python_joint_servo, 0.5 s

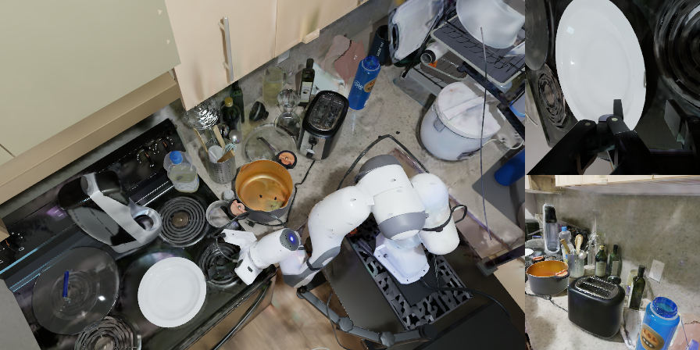R joints 77 26 -4 -129 -9 202 -83, 181 684 83, 18 72 -67, -17 -65 -74, 45. Camera -120 665 1344, 40 -22 -89, -47 -88 1
arm.servo_j([1.343, 0.459, -0.070, -2.247, -0.159, 3.533, -1.446])
arm.gripper.move(0.045)

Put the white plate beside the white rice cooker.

arm.servo_j([1.352, 0.626, -0.073, -2.100, -0.143, 3.561, -1.447])
arm.gripper.move(0.028)
